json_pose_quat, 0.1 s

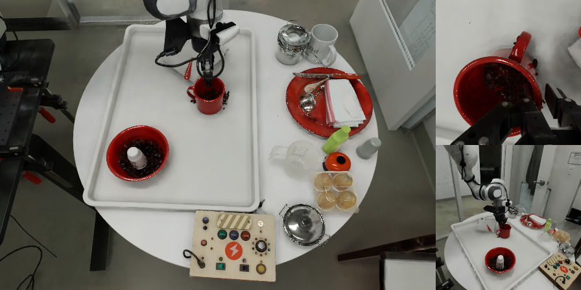R 647 118 69, -1 -17 -99, 0 99 -17, 19. Camera 643 -440 741, 2 45 -89, 100 -7 -1
{"arm": {"position": [0.647, 0.118, 0.069], "rotation": [0.003, 0.000, -0.996, 0.085], "gripper": 0.019}}

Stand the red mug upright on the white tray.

{"arm": {"position": [0.647, 0.118, 0.071], "rotation": [0.003, 0.000, -0.996, 0.091], "gripper": 0.000}}
